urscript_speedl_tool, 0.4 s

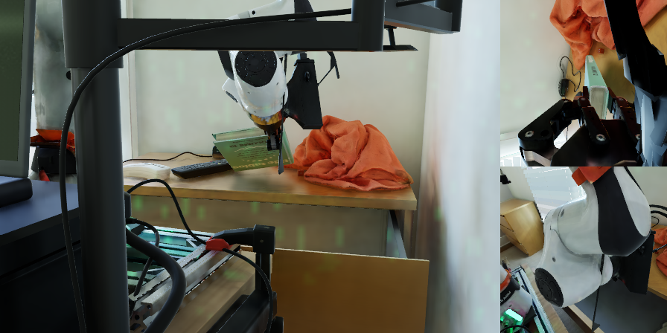R 55 143 1151, 14 43 89, 9 89 -44, 26. Camera 280, 0 19 98, 100 -1 0

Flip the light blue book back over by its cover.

speedl(in_tool([-0.003, 0.074, -0.003, 0.13, 0.03, 0.20]), a=5)
rq_move(136)
